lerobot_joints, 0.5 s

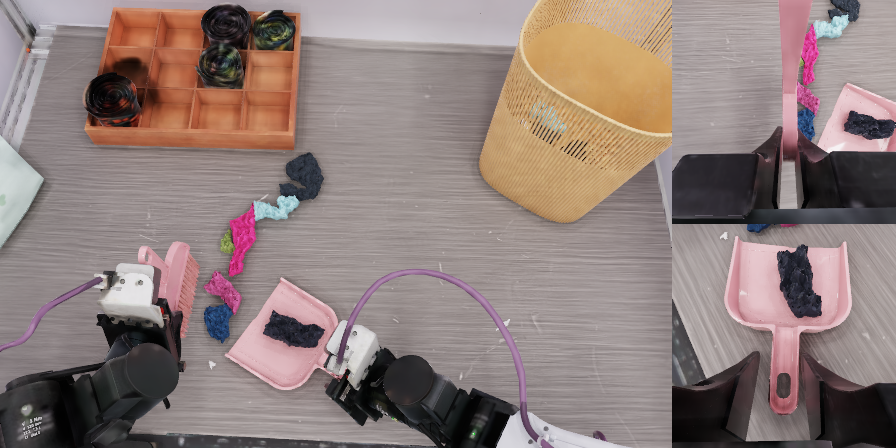R joints 61 68 11 25 0 0, 139 -42 42, 40 76 -51, 89 -46 0, 44. L joints -62 40 25 -30 -47 -41, 190 180 125, 87 -8 -48, -5 -100 8, 10. Camera 4 -33 863, 40 1 -92, 5 -100 2
{"right_j1.pos": 61.3, "right_j2.pos": 67.8, "right_j3.pos": 11.3, "right_j4.pos": 25.2, "right_j5.pos": 0.0, "right_j6.pos": -0.4, "right_grip.pos": 50, "left_j1.pos": -62.0, "left_j2.pos": 40.5, "left_j3.pos": 25.3, "left_j4.pos": -30.1, "left_j5.pos": -47.3, "left_j6.pos": -41.5, "left_grip.pos": 11}

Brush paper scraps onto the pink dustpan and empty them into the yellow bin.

{"right_j1.pos": 61.3, "right_j2.pos": 67.0, "right_j3.pos": 11.1, "right_j4.pos": 25.7, "right_j5.pos": 0.0, "right_j6.pos": -0.5, "right_grip.pos": 50, "left_j1.pos": -31.4, "left_j2.pos": 29.9, "left_j3.pos": 18.5, "left_j4.pos": -16.0, "left_j5.pos": -3.6, "left_j6.pos": -1.0, "left_grip.pos": 0}
